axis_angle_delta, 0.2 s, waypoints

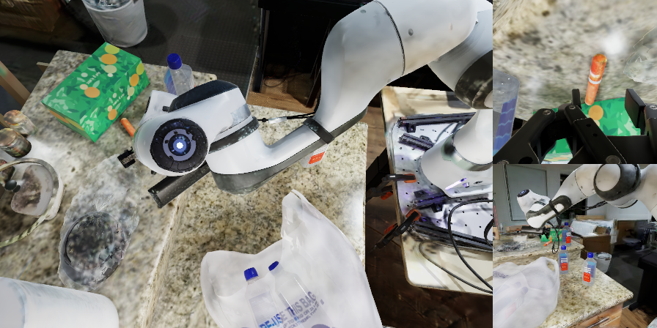R 820 110 193, 42 -45 -79, 73 68 0, 49. Camera 582 451 808, 2 -44 -90, -100 -7 1

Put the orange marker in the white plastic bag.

position: 0.4 0.3 -0.3; rotation: -0.80 -0.52 -0.30 0.3; gripper: 4.9
